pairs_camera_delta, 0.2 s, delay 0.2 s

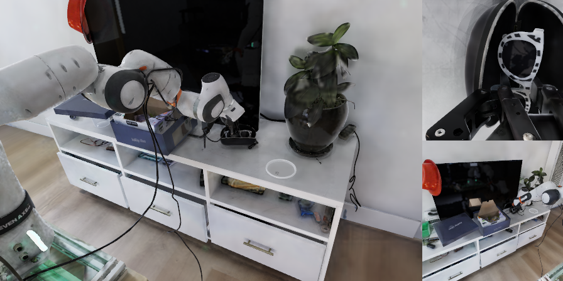R 120 -30 1269, 35 58 74, 6 -80 59, 27. Camera 722, -7 -84 -54

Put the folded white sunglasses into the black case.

position x=-1 y=+0 z=-2 grip=-26
